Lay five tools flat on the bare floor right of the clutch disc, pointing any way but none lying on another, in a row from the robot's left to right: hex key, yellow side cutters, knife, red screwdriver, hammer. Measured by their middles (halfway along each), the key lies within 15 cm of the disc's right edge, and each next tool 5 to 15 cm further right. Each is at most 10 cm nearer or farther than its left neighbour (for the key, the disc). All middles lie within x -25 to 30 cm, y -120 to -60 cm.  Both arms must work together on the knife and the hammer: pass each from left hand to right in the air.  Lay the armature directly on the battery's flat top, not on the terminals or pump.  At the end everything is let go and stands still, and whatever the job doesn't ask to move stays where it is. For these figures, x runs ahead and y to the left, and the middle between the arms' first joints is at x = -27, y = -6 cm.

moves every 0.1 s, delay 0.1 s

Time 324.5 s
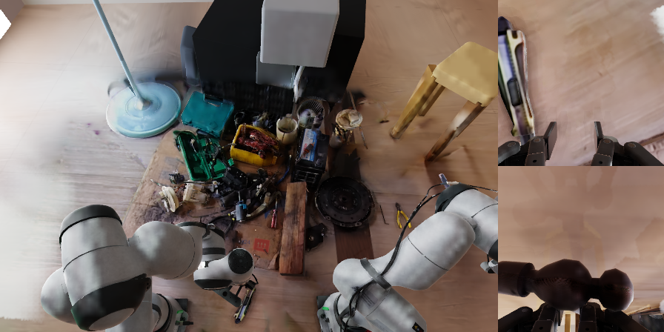C557 R725786361494565576400497495021e638665319 L484793309493600505415492552046e430631286

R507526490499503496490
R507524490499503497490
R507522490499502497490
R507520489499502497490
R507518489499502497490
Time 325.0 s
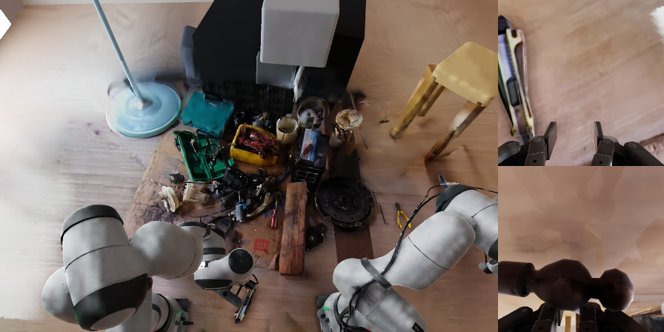C557 R726789361495565576400497496021e639667319 L484793309493600505415491552046e431631286

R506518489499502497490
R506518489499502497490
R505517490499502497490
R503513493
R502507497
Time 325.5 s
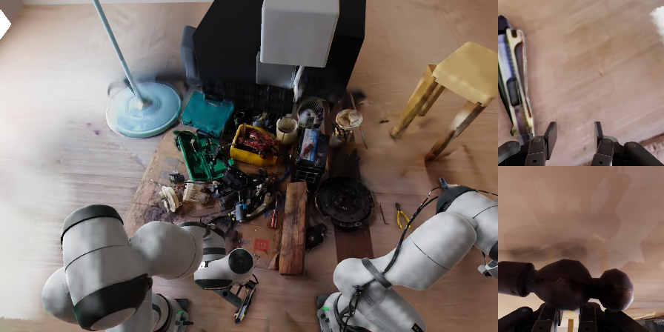C557 R727793359498565576400500497021e640668319 L484793309493600505415491552046e431631286

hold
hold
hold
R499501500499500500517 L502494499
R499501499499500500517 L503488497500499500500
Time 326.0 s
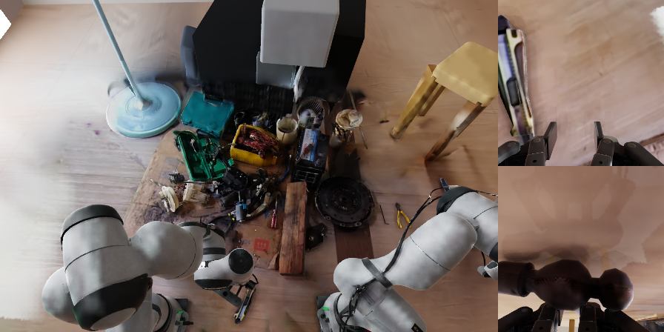C557 R728793359498565576400500497021e641669319 L485793309493600505415491552046e431631286

R499501499499500501517 L511484491500497500500
R498502499499500501507 L517479484500495500500
R495498497 L523478477499493500500
R494492496 L526479472499492500500
R491480497498499502500 L525488472498492501500
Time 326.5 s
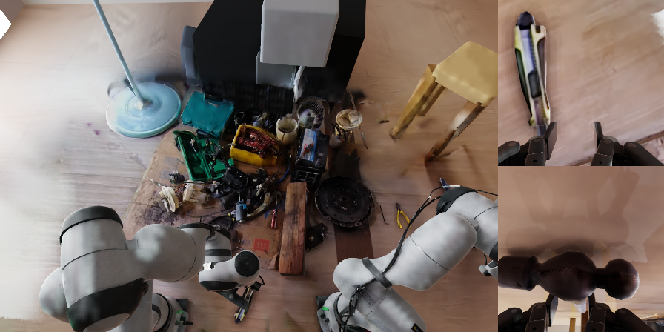C557 R729792360499565576400501497037e640668319 L490790307493600506413491548046e430631285

R486470497498497502500 L522496474498493501500
R475467498496493502500 L514506480498494501500
R463468499495489503500 L508515487499496502500
R452475500495486503500 L503518492499497503500
R446483501495484503500 L502518495499498502500
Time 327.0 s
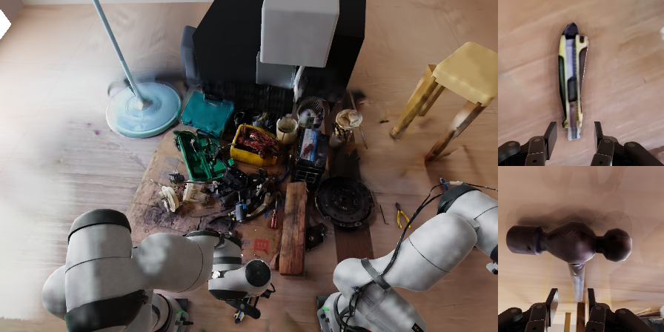C557 R727782360495566575400503492037e637663317 L497789301494600505410492543046e433631283

R440491500494482503500 L502513496
R436496500493479503500 L502507496
R442498498494481502500 L502503495
R442498498495480501500 L502500494
R441498497495479500500 L502500494
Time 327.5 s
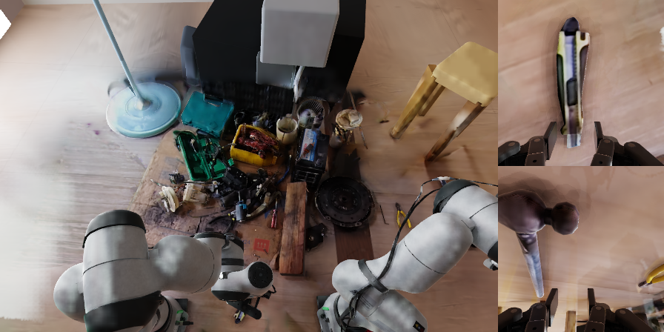C557 R711779362480570568404500472037e631656317 L497793301492600506410491543046e439633283

R446497496495481500500 L501500494
R444496497495480500500 L501500495
R441496497495479499500 L500500498
R446496496495481499500
R444496496495480499500
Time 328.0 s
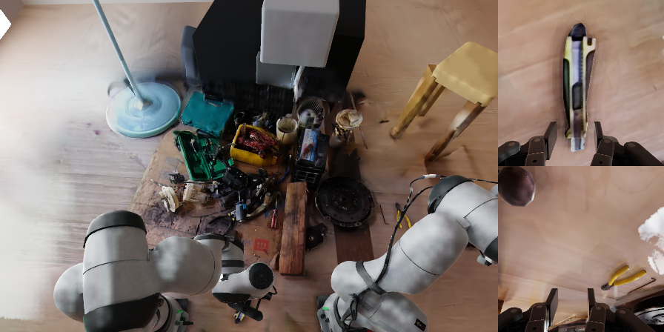C557 R695778363467574559412499452037e625652317 L498793299493600504409491541046e439633283

R443496495495479498500
R449497494495481498500
R448497494495480498500
R446497494495479497500
R451498493495481497500
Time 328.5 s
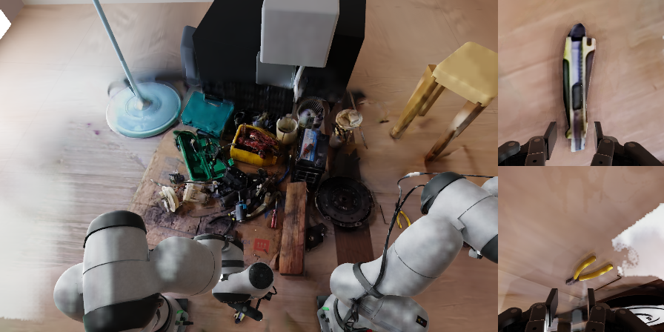C557 R679777364456577546425497434037e619647316 L498793299493600504410492542046e439633283

R449498494495481496500
R446497494495479496500
R451497494496481497500
R449496495497480497500
R447497495497479496500
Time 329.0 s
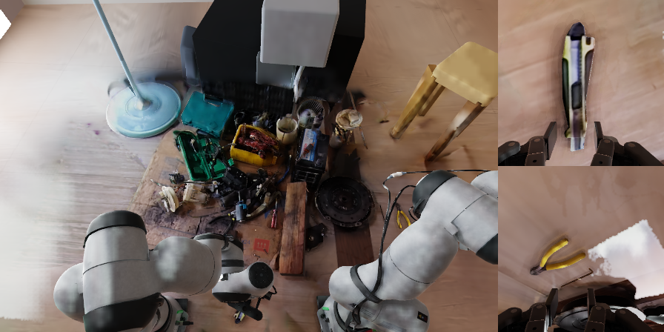C557 R663777365450580532441496419037e612643314 L498793299493600504410492542046e439633283

R453497493497481496500
R450497494497480496500
R448496494497479495500
R454497493497481496500
R451497494497480495500
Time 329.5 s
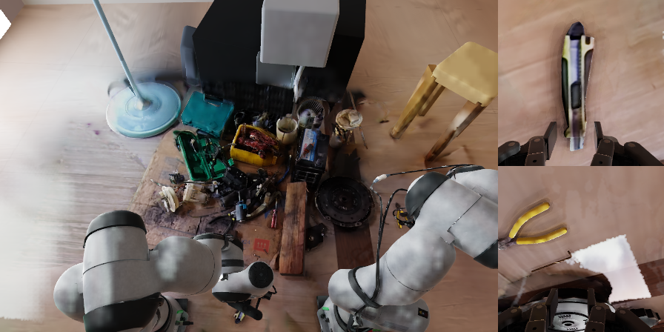C557 R648776365448583518460495408037e605639311 L498793300492600504409491542046e439633283

R450496494497480495500
R455497493497482495500
R452496494497481495500
R451496494497481495500
R456496494497483495500
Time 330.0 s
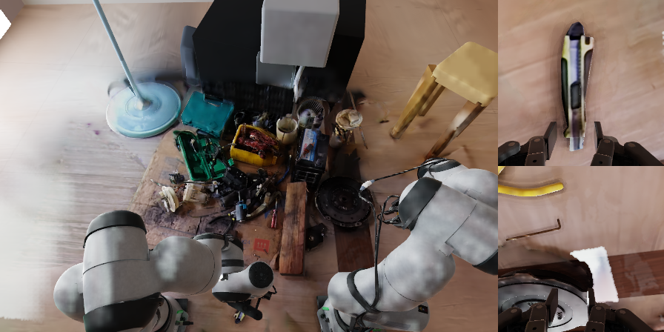C557 R632776366449586505482495402037e599636306 L498793300492600504409491542046e439633283

R454496494497482495500
R453496494497481494500
R458497493498483494500
R456497494498482494500
R454496493498481494500
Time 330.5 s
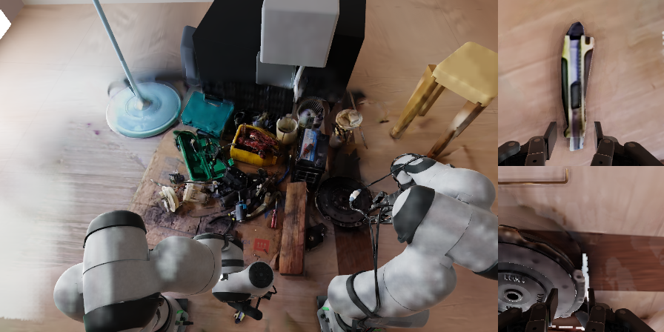C557 R617775367454588493504494400037e595633302 L498793300492600504409491542046e439633283

R460496493498483494500
R458496494499482494500
R456497494499481493500
R461497493499483494500
R459497493499482493500
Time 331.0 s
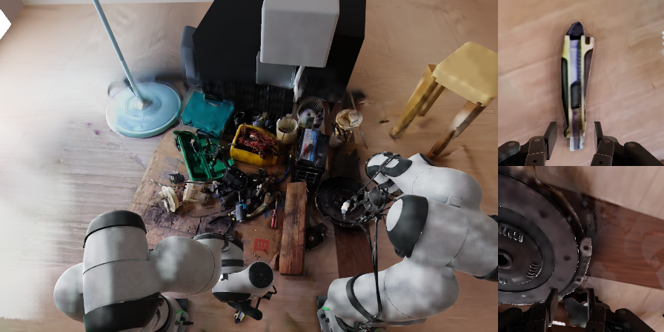C557 R601774368461591484525494403037e590632299 L498793300492600504409491542046e439633283

R458497493500481493500
R463498493500483493500
R461497494500482493500
R459497494500481493500
R465498494500483493500
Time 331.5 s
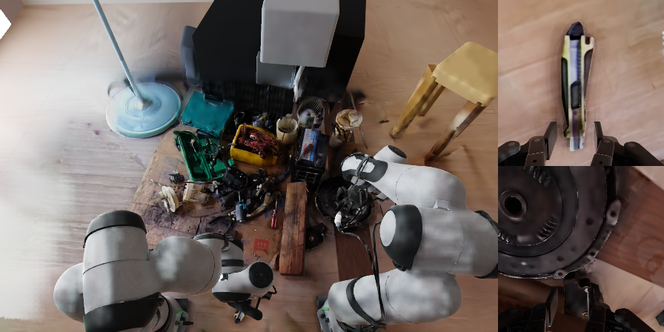C557 R584773369471593477547493412037e586631296 L498793300492600504409491542046e439633283

R463498494501482493500
R461498494501481493500
R466498494501483493500
R464497495502482493500
R463497496502481493500
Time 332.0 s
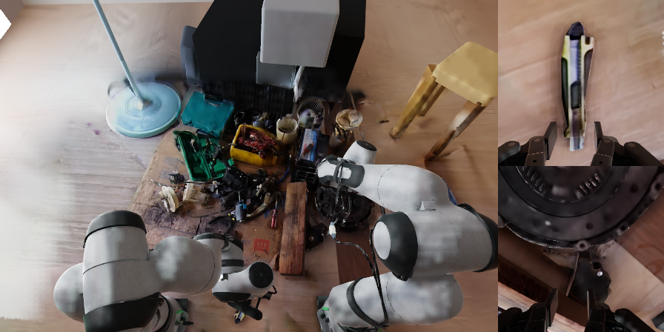C557 R569773369481594473564491423037e583631296 L498793300492600504409491542046e439633283

R468497497502483494500
R465497498502482493500
R463496500503481493500
R468497501502483493500
R465497502503482493500
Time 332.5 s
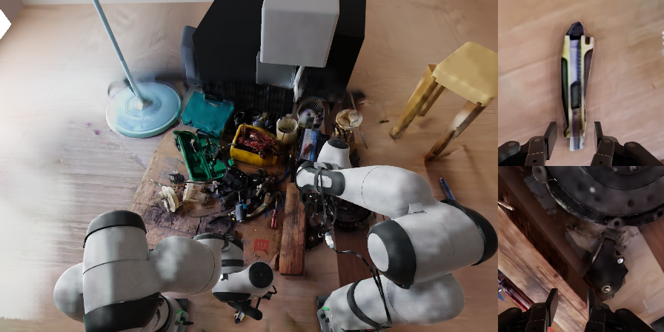C557 R555772369490596474577491437037e579631295 L498793300492600504409491542046e439633283

R463499503503481493500
R468501503502483494500
R464502504502482494500
R463504506502481494500
R467505506502483494500
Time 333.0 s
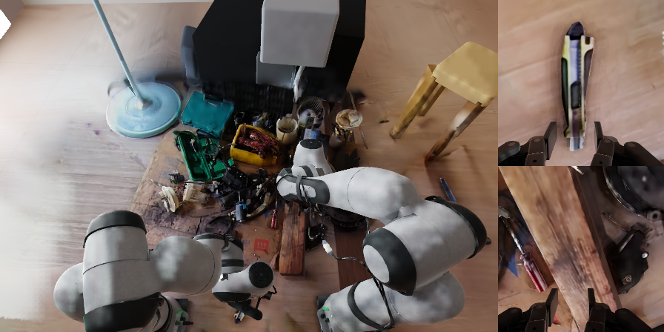C557 R539769369499598478589491456037e576631296 L498793300492600504409491542046e439633283

R466507506502483494500
R467508506502483494500
R466511507503483494500
R464514507503482494500
R473524506503485495500
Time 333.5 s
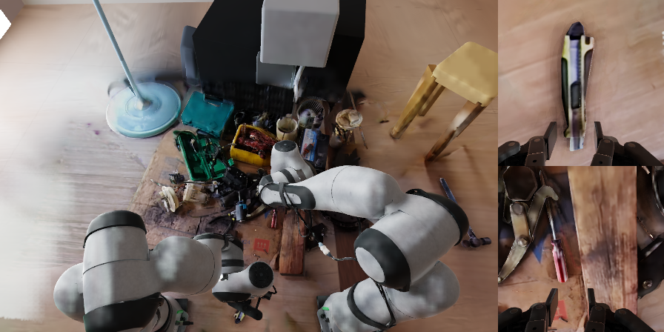C557 R527769370506598482596490473037e572632299 L498793300492600504409491542046e439633283

R481533505502489495500
R492530504501493496500
R501531503500496496500
R504529503499497497500
R506526503500498497500
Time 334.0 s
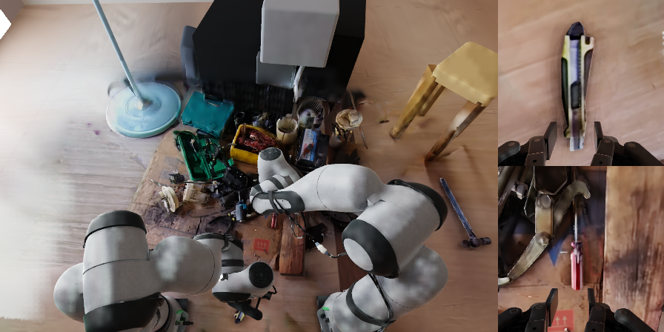C557 R521777371509599486598489483037e568635305 L498793300492600504409491542046e439633283

R507521503500498497500
R508519502500498497500
R508517502500498497500
R508517501500498497500
R509517501500498497500
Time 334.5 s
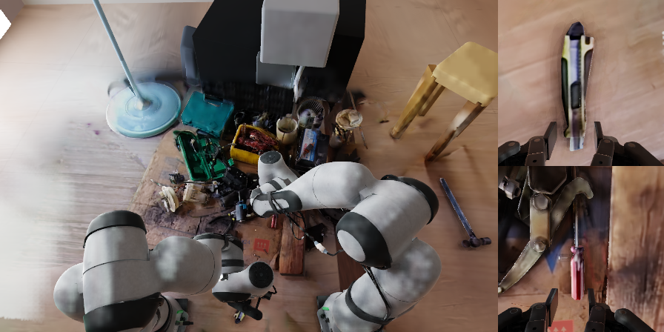C557 R521783371509599485598489483037e566636309 L498793300492600504409491542046e439633283

R509515500500498497500
R509515500500498497500
R509515500500498497500
R509514500500498497500
R508512499500498497500
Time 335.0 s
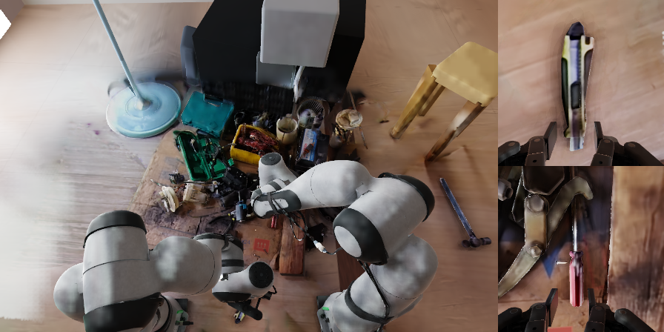C557 R522786371509598485598488483037e565637311 L498793300492600504410491542046e439633283

R508509499500498497500
R507508499500498497500
R507507499500498497500
R507507500500498497500
R506506499
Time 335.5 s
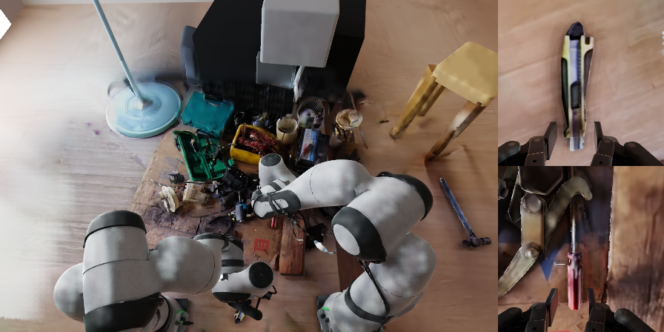C557 R522787372510598485598488484037e565638312 L498793300492600504410491542046e439633283

R504505499
R502502500
hold
hold
hold
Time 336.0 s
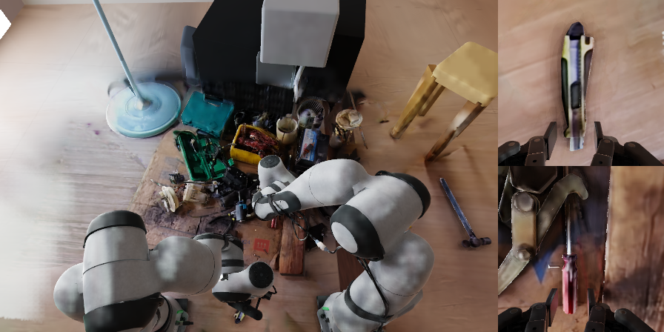C557 R524789371512598485598486485037e564639313 L498793300492600504410491542046e439633283

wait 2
R499503500 L500503500
R499507499 L500506500
R499507498 L500506500
R499510497 L500508501
R499511496 L501509501
R499512496 L502510501500501499500
R499511496 L503509501
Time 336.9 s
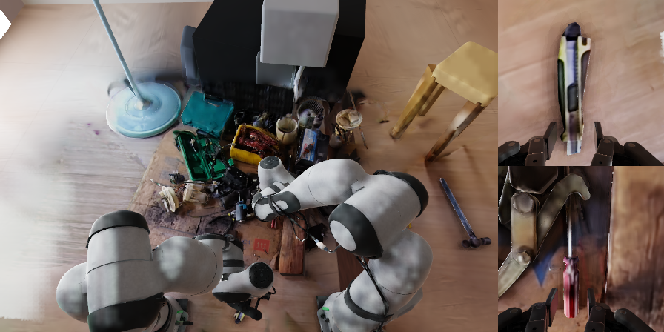C557 R524791371512598485598486484037e564639314 L497795300491600504410490542046e440633283

R499511495 L503509501
R499511495 L503508501
R499508495 L503506501
R499506496 L503505501
R499504496 L504503501
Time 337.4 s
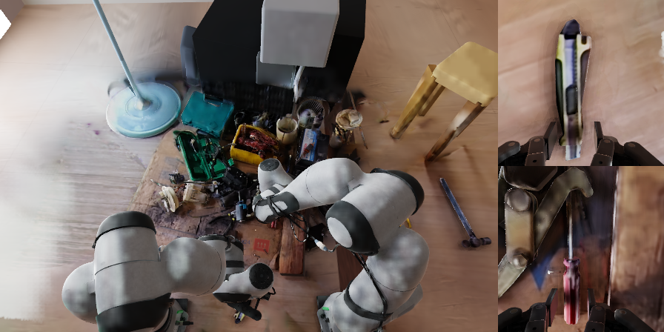C557 R524793371512598485598486484037e563640316 L497797300490599504410490542046e443634283

R499502496 L504502501
R499502497 L504502501
R499502497 L503502500
R499502497 L502502500
R499502497 L501502500
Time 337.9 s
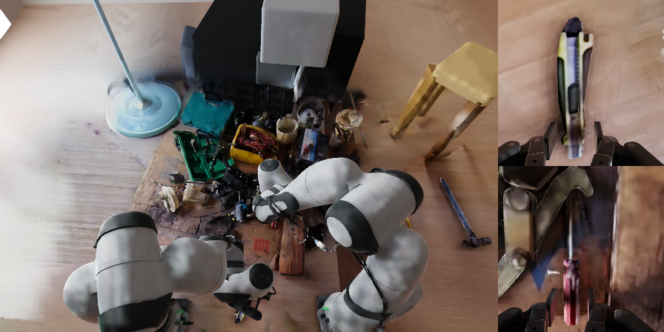C557 R524794371512598485598486484037e563640317 L497797300492600504410490542046e444634283

R499501497
R499501498
hold
hold
R501499500501500500463 L499499500499500500460
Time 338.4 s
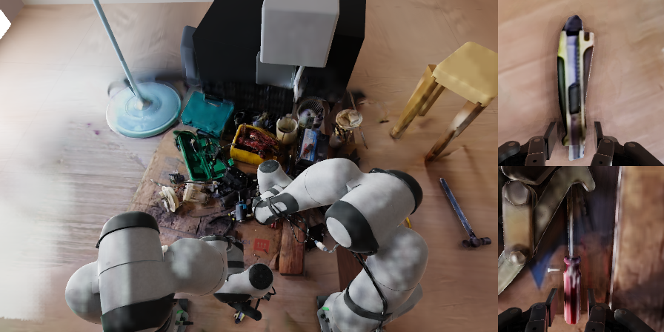C557 R523794370512598485598486485037e563640317 L498798300492600504410491543046e445634283

R501499500501500500463 L499499500499500500460
R501499500500500500466 L499499500500500500460
R501499500500500500483 L499499500500500500469
R501499500500500500485 L499499500500500500469
R501499500500500500485 L499499500500500500469
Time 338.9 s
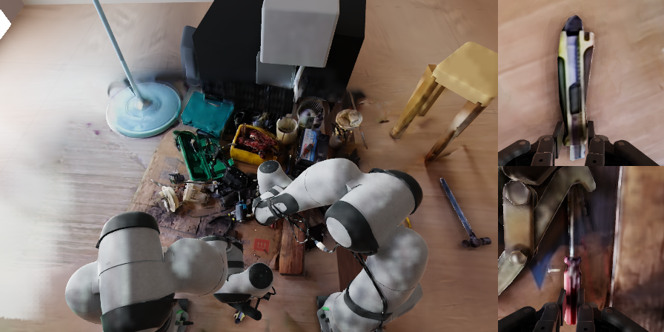C557 R523795370512598486598486485016e563640316 L498798300492600504410491543030e445634283

R501499500500500500485
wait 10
R499499494
R498499490
R497498485
R496498481
R496498479
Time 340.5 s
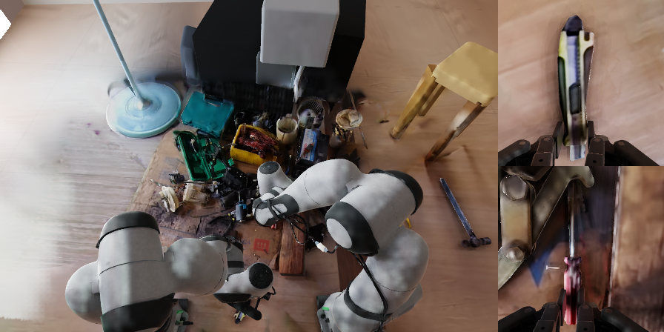C557 R523795369512598486598486485016e563640316 L498798300492600504410491543030e445634283

R495498478
R495498479
R494498479
R494497479
R493497480
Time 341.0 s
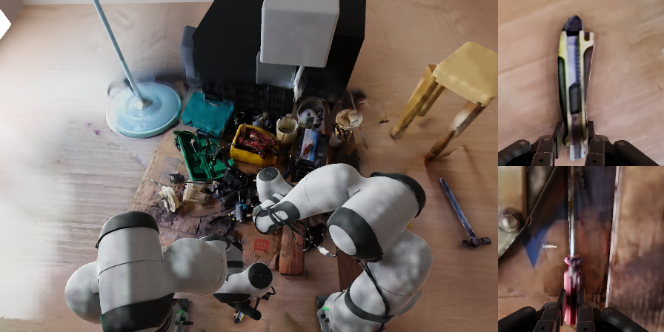C557 R523795362513598486598485486016e563639313 L497798300492600504410491543030e445634283

R493497480
R493496480
R493492482
R493488483
R494482486
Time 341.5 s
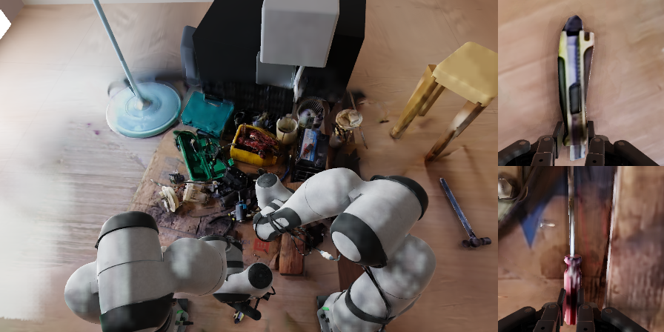C557 R523794357514598486598484487016e563637310 L497798300492600504410491543030e444634283

R494476488
R497464488
R499454487
R500451488
R513456490
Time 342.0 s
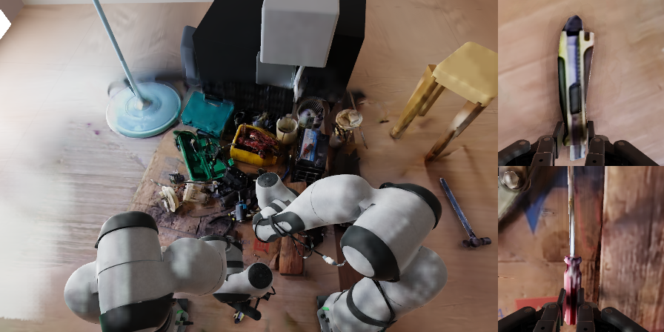C557 R523786354513598486598485485016e567634302 L497797300492600504410491543030e444634283

R526464491499499502490
R538471493
R534480495499499502490
R537485498 L500497501
R539488499499498502490 L500493501
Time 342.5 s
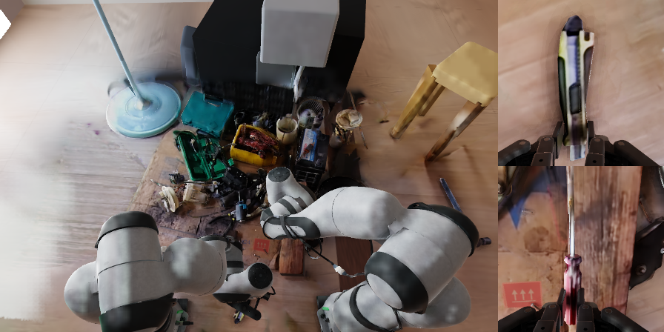C557 R532776353514598487598485485016e574630289 L497797300492600504410491543030e444634283

R545489500498498502490 L501489501
R538489500 L501489501
R541488502 L501480501
R543487502500498500490 L501471501
R548487503501497500490 L500463500
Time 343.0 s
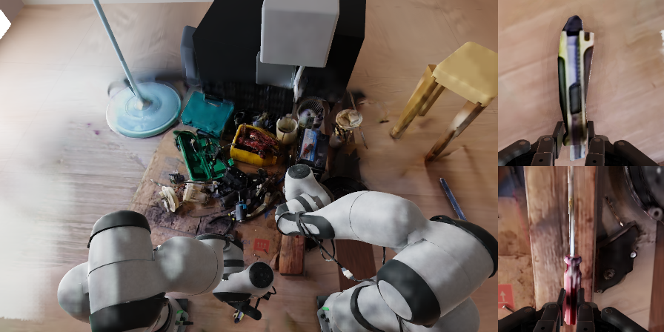C557 R546774353512598485598486486016e579630283 L497794300491600504411490544030e439633283

R542488503501497500490 L501466500
R544488502 L507466506500494498490
R546487502500497499490 L512468512500490498490
R542488503 L514474514500489499490
R542488503 L521479518500486499490
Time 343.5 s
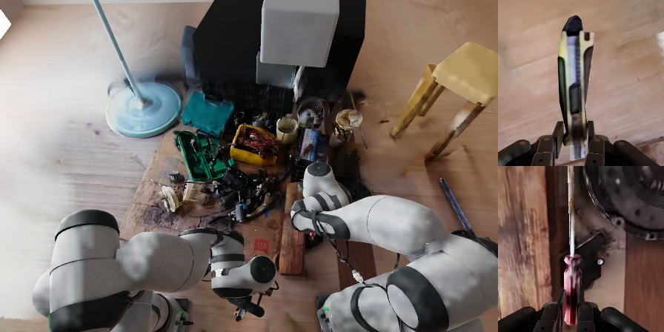C557 R561772354512598486598486487016e583630277 L499782301492600504408491539030e426630282

R542488503501497500490 L526485521499483500490
R544489503 L531490523499481500490
R546489503 L534493525499479500490
R546489502 L536498525498479501490
R546489502500497499490 L537502526498478501490
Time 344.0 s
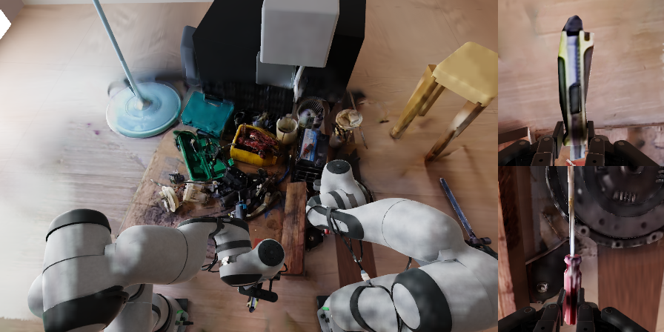C557 R575770356512598486598486489016e585630273 L505773310493600504402493519030e424630283

R546490502 L539504526498478502490
R546490503 L539505527499478502490
R546491503 L540505527498478502490
R547491503500497500490 L540505526498478502490
R547491504 L540505526498478502490
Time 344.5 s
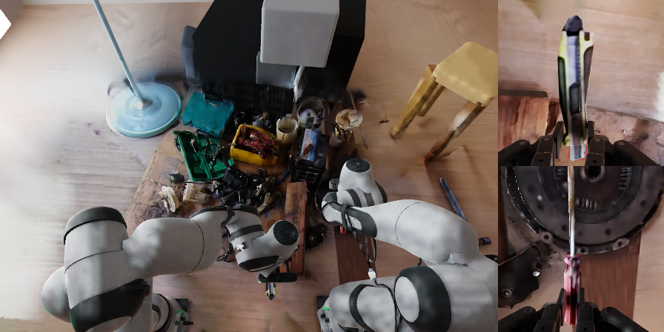C557 R590769356512598486599486490016e587630271 L515770320493600501400493493030e432631285

R547491506 L541505527499478501490
R548492508 L541505527499478501490
R548493509 L541506526498478501490
R549495509501497499490 L541506526498478501490
R549497509500497498490 L542506527498479501490
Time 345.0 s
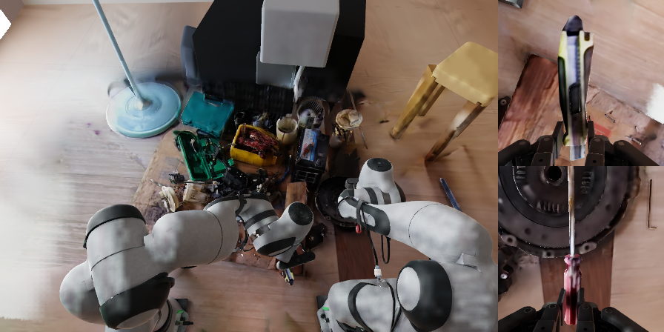C557 R604768357511598486599487492016e588630271 L525767330493600499406493467030e441634287

R550499509500497498490 L542506527498479501490
R551501510499497498490 L543507526498479501490
R552503510499497499490 L543507526498478501490
R553504510498498498490 L543507526499478501490
R554505510498498498490 L544508527499479501490
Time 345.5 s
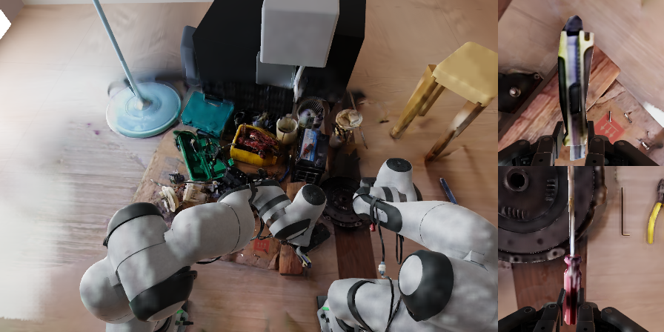C557 R618768358511599488599488493016e589630273 L535764340493600497418492443030e450638290

R555506510498498498490 L544508526499479500490e541526515
R555506509498497498490 L544508526498479500490e540527516
R555507509498497498490 L545508525498479500490
R555507508498497498490 L545509524497479500490
R555508508498497498490 L547509523497479500490
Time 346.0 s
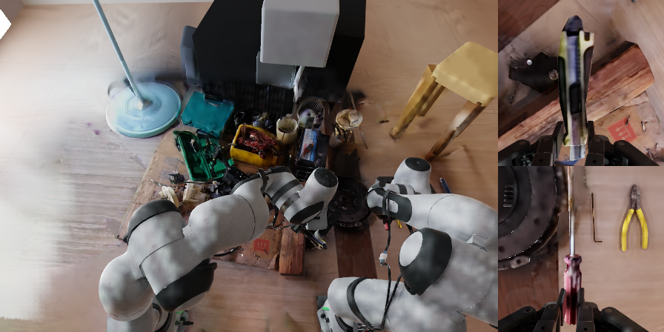C557 R633770360511599489599488495016e591630281 L545761351494600496436493423030e458643294

R555508508498498498490 L548510522498479500490
R554509508498498498490 L548511523498479500490
R553510508498498499490 L548511524498479499490
R552511508 L547511525498480499490
R552512508 L547511525498480499490
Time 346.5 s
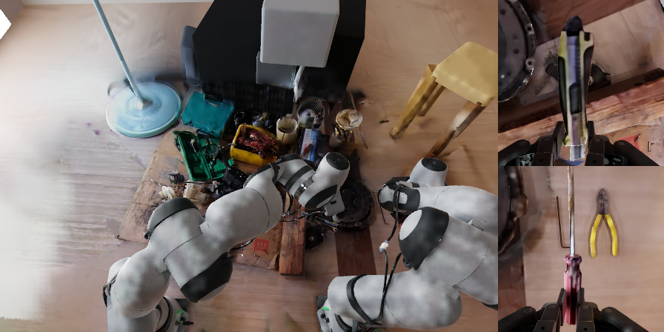C557 R649772361513598488599486497016e593631290 L556758361496600494459493409030e467650299

R552512508499498500490 L547511525498480500490
R552512508 L548512525498480500490
R551513508 L549512524499480500490
R554514508 L547514522499482499490
R557515509499498500490 L545515520499484499490
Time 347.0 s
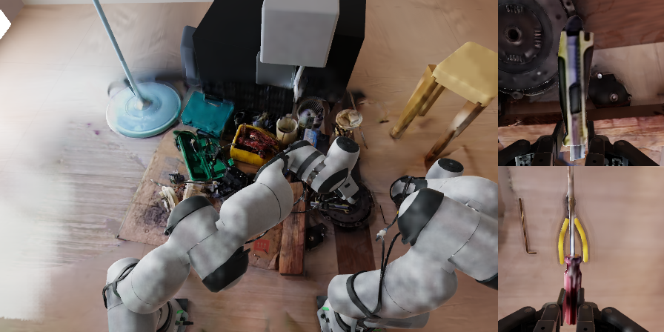C557 R664775362514598488599486498016e597633300 L565754371497600493485492401030e474660305

R560515509 L543516517499485499490
R550514508 L537516512499489499490
R550515508 L531518506499494499490
R550516509 L526519500499498499490
R554517510500498500490 L522519496
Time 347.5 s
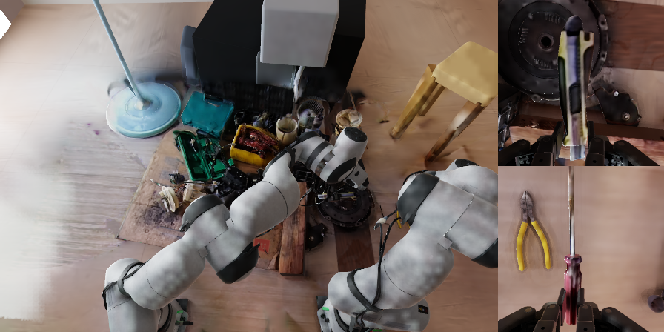C557 R680778363514598488599486500016e602638311 L572753379498600493502493400030e479670310

R547516509 L520519494
R545522509 L518519494
R540527509500498501490 L517519494
R537529510 L516519493
R534528509 L514519495
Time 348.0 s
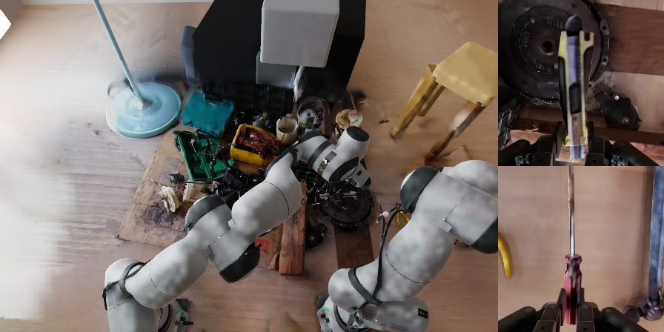C557 R694782364515598488599485501016e608644319 L575754379499600492503492400030e481672311

R529524509 L510516496
R522523509 L506511498
R516521508 L503505499
R512520508
R510519507 L498496500
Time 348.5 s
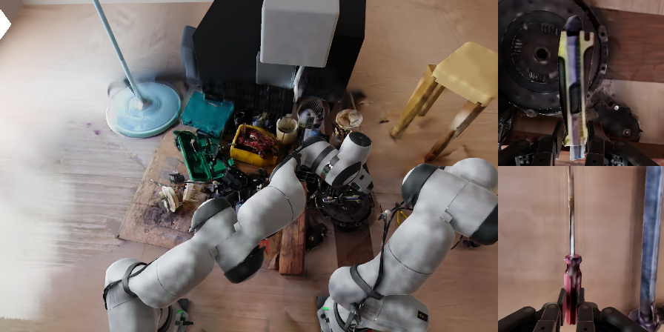C557 R700788365516598487599485501016e613649325 L578759378499600492502492400030e483677312

R509518506 L497496500
R508518506 L496498499
R508518506 L497499498
R508516506 L497499498
R508515506 L497499498
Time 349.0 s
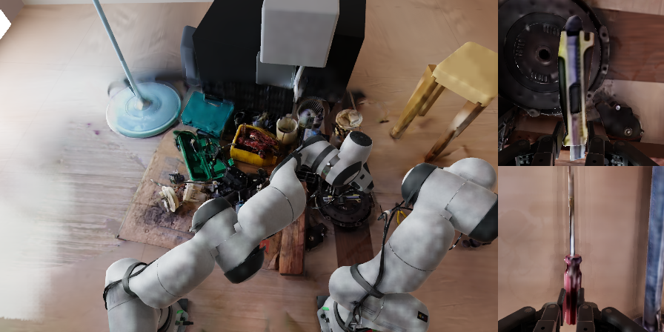C557 R701792365516598487599485502016e614651326 L578758379499600493502493400030e483678312

R508512506 L497499498
R507510506 L497499498
R507509505 L498499498
R507509505 L499500498
R507509505
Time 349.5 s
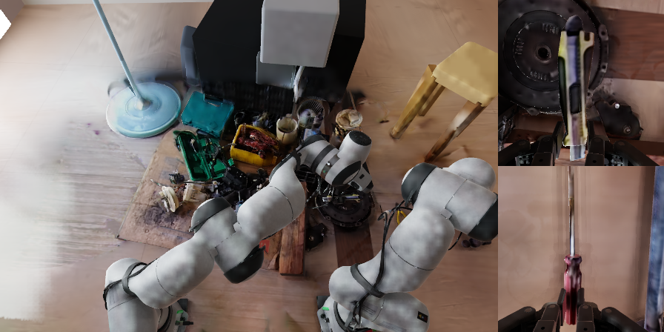C557 R701793366515598487599485502016e615652327 L578758378499600492501492400030e483677312

R507508504
R505506503 L501501499
R503504502 L502501499
L502500499
R499499501 L502500500
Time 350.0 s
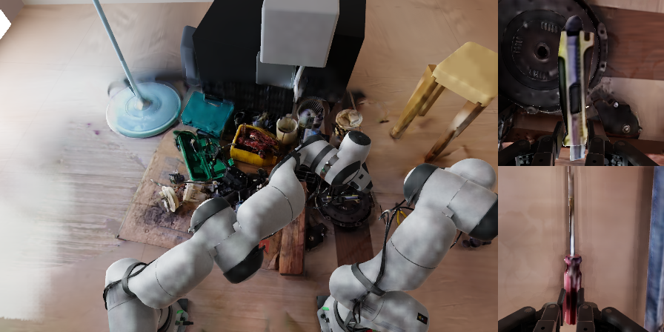C557 R703796367514598488599486502016e617654328 L577758378499600491501491400030e483676312

R498497500
R498497499
R498497499
R498497499
R498497499
R498497499
R498497499
R498497499
R498497499
R498498499
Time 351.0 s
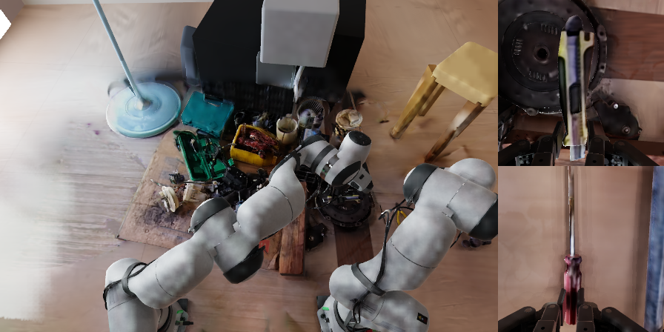C557 R703796367514598488599486502016e617655328 L578758378499600492501492400030e483676312

R497499498
R497500498
R497500498
R498500498
hold
